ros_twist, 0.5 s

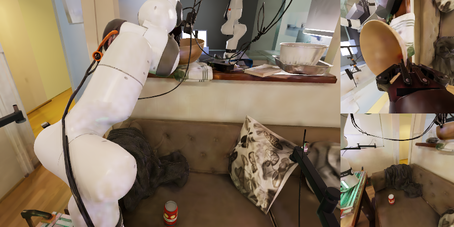R 876 -33 907, 59 -4 -81, -81 1 -59, 16. Camera -282 -255 1072, 87 20 -44, 23 -97 0

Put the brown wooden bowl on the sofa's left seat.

twist: {linear: {x: 0.002, y: -0.001, z: 0.001}, angular: {x: 0.00, y: 0.00, z: -0.01}}
gripper: {position: 0.000}
